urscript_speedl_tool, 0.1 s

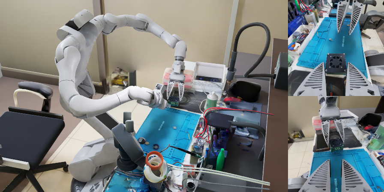R 130 1125 1549, 37 65 67, 88 0 -48, 34. L 192 1159 1669, -14 74 -65, -98 0 22, 69. Camera 1244, 0 56 83, 100 0 0

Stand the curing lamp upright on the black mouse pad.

speedl(in_tool([-0.029, 0.004, 0.011, -0.27, -0.02, 0.23]), a=5) # right
rq_move(181) # right
speedl(in_tool([-0.060, -0.081, -0.018, 0.20, 0.00, -0.28]), a=5) # left
rq_move(143) # left
